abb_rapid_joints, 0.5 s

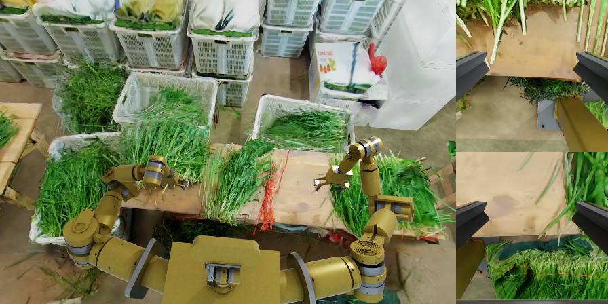R joints -48 40 86 -99 56 136 29, 424 -475 166, -3 -2 -100, -4 -100 2, 91. L joints 22 71 -33 -112 -69 123 -95, 377 279 158, 13 0 -99, 2 -100 0, 91. Camera -128 2 1420, 50 2 -86, 8 -100 3
T_ROB_R: MoveAbsJ [-47.9,40.0,85.5,-98.5,56.4,135.9,28.9], vmax, fine, tool0;
T_ROB_R: g_MoveTo 90.6;
T_ROB_L: MoveAbsJ [22.5,71.1,-33.2,-111.7,-69.3,122.8,-95.2], vmax, fine, tool0;
T_ROB_L: g_MoveTo 91.0;

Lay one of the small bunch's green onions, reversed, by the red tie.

T_ROB_L: MoveAbsJ [19.5,86.4,-20.6,-83.8,-57.6,107.1,-85.9], vmax, fine, tool0;
